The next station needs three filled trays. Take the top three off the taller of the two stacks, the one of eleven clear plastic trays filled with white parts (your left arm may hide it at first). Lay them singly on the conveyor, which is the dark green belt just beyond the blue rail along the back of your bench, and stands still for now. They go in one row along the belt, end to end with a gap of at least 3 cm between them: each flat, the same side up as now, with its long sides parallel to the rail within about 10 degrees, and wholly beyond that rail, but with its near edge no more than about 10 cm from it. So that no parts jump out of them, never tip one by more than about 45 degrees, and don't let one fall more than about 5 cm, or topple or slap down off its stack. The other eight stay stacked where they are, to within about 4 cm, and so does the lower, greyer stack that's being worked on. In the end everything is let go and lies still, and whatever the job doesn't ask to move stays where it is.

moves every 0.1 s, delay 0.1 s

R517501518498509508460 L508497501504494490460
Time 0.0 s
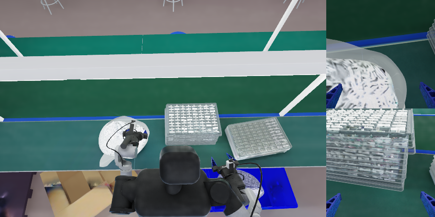C560 R588803341474529592597503526104e603741223 L452806387511560579599498488103e444799279

R533502535496518516460 L515493503508488481460
R535499545496520519460 L519494501509488477460e519501471
R532499546496520521460 L521495499510490476479e504498467
R525497547495519522460 L523499496509492476492
R520495547494518522460 L524500495508494476500
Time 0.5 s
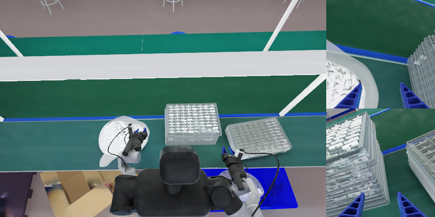C560 R604805359496532595593535492036e609752232 L460803388515543589593463503051e451799269

R511490548494516522472 L524502494507496475500e500494471
R505487549493515522489 L524503493506497475500e497493473
R498481546491515522500 L524504491504499475500
R494476542490514522500 L524504491504501475500
R487472534489514521500 L522504490503502476500
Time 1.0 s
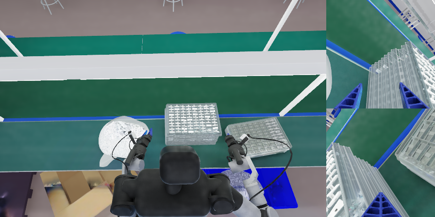C560 R608801381508549587563565458000e619763255 L473801385525522594565424501051e450797255

R485472527487515520500 L522505489501503476500e470493489
R479473518487513520500 L520503488500504477500e461492493
R477476510486513521500 L521502486500506478500
R473482502485512521500 L518501486498506479500
R469484499485511521500 L517500486496507481500
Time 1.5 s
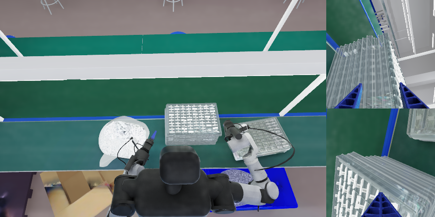C560 R599790389504572569520567429000e625761285 L483801379538507592527404496051e435793251

R473499501488507517500 L514495486496507482500
R480512506492504512500 L512494485495507483500
R489513502495503506500 L508497491497505491500
R497504501 L504499497499502498500
R500499501
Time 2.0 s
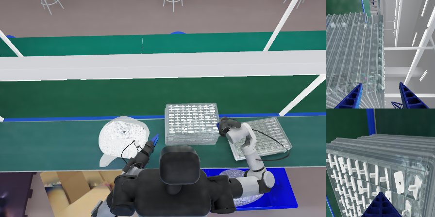C560 R589792390494582557497557418000e623760297 L488800373548503588502400502051e419787255

hold
hold
hold
R500502500
R500503500
R499505500
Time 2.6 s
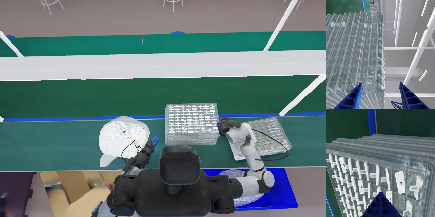C560 R589792390494582557497557418000e623760297 L488800373548503588501400502051e419787255

R500505499
R500505499
R500505499
R500506499
R500505499
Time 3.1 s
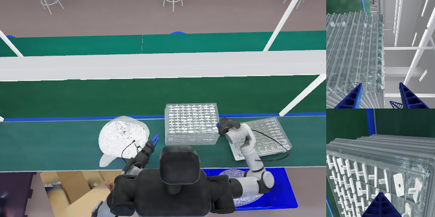C560 R589793390494582557497557418000e623761296 L488800373548503588501400502051e420787255

R500505499
R500506500
R500507499
R500505499
R500504499
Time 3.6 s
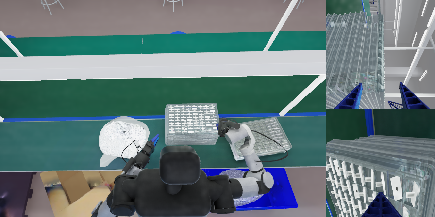C560 R589795390494582557497557418000e622762296 L488800373548503588501400502051e420787255

R500505499
R500506499
R500505499
R500505500
R500506499
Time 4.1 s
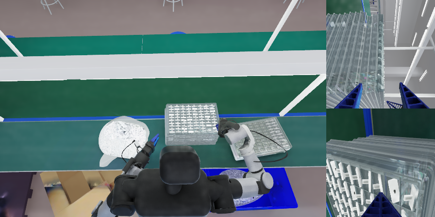C560 R589797390494582557497557418000e622762295 L488800373548503588501400502051e420787255

R500507499
R500505499
R499504499
R500500500
hold
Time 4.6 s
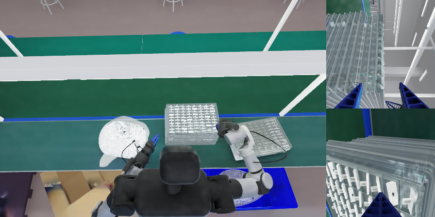C560 R589798391494582558497558418000e622763295 L488800373548503588501400502051e420787255

hold
hold
hold
R510494493
R520488487
R538493484
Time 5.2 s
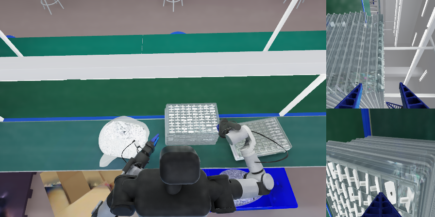C560 R591797389493582557497557418000e623762293 L488800373548503588501400502051e420787255

R548500482
R537512487
R520518493
R506515496
R501509498
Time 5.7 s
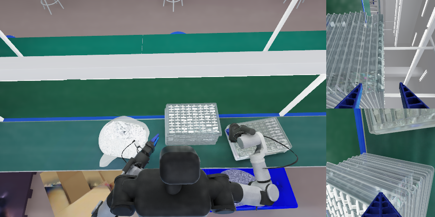C560 R606800383494582557498557418000e625762282 L488800373548503588501400502051e420787255

R480503499
R461501497
R446497494
R442496491
R438495490
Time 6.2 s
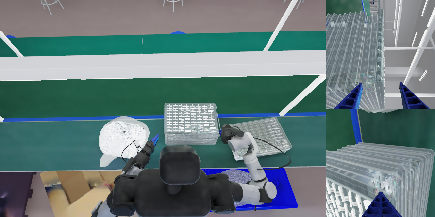C560 R591801381495582557496557418000e623764285 L488800373548503588501400502051e420787255

R438494490
R462496494
R486498498501497500500
hold
hold
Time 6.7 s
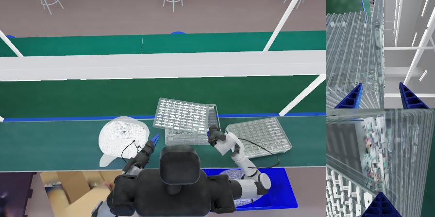C560 R572799378494582557498557418000e621766293 L488800373548503588501400502051e420788256

R516499503 L501500516500501500500
R532497505 L503500531500503500500
R543498507 L505500537
R543500507 L507501534501502500500
R544502507 L509501529
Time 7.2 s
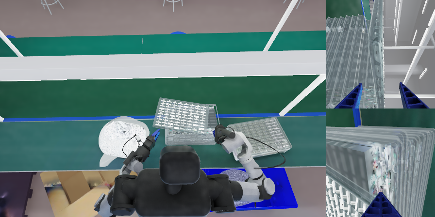C560 R584798380493582557499557418000e623763287 L490800384551503586501400502051e421791265

R545502506 L510501525
R546502506 L512502522499500501483e522511517
R546502507 L511501523500500501483
R528501504 L506500514500500500460
R510501501 L502501505500500500465e506502503
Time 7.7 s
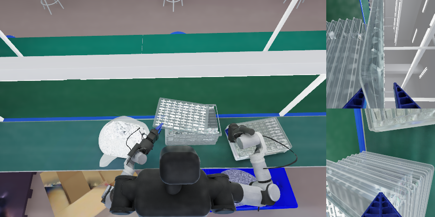C560 R605799383493582557499557418000e626760282 L496800395552503586501400502028e427795276

L500501501500500500479
L499502501500499500485
L499501501500499500485
L499501500500500500485
hold
